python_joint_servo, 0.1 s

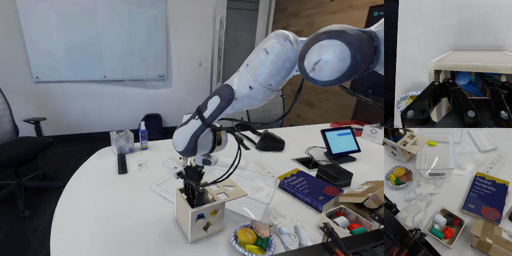R joints 44 53 -8 -93 24 133 102, 473 406 105, -26 6 -96, 96 12 -25, 40. Camera -147 609 661, 90 -28 -35, -29 -96 3
arm.servo_j([0.765, 0.932, -0.135, -1.620, 0.423, 2.329, 1.779])
arm.gripper.move(0.040)

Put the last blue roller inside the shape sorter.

arm.servo_j([0.765, 0.923, -0.137, -1.626, 0.422, 2.326, 1.778])
